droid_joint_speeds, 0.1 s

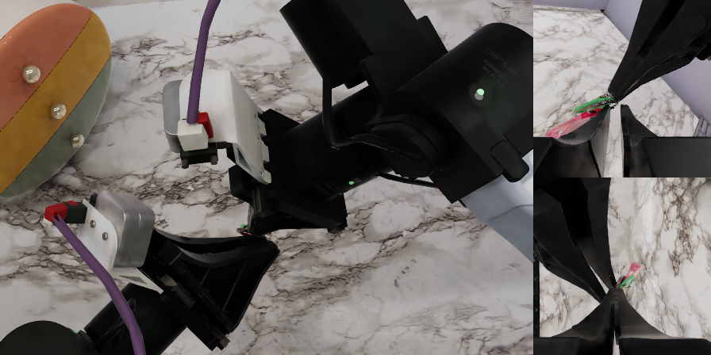R joints 33 111 121 -72 -41 -45, 309 2 264, -7 74 -66, 100 1 -9, 2. L joints -41 75 36 39 8 -31, 293 5 237, 67 -74 1, -64 -57 52, 12. Camera 142 0 754, 38 -2 -92, -10 -99 -2

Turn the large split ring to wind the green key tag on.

[0.00, 0.00, 0.00, 0.00, 0.00, 0.00, 1.00, 0.00, -0.09, -0.05, -0.03, 0.01, 0.00, 0.87]
